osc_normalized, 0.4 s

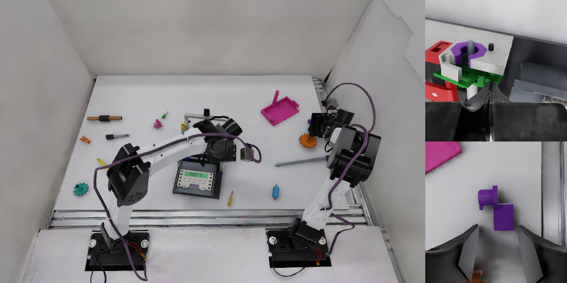R 465 -474 19, 79 3 -62, 2 -100 -2, 48. L 281 -31 102, 21 -22 -95, -97 4 -23, 0. Camera -170 -14 946, 53 -1 -85, -1 -100 0

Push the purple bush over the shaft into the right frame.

[-0.001, -0.016, -0.006, -0.005, -0.001, 0.000, -0.04, 0.000, 0.000, 0.000, 0.000, 0.000, 0.000, 1.00]
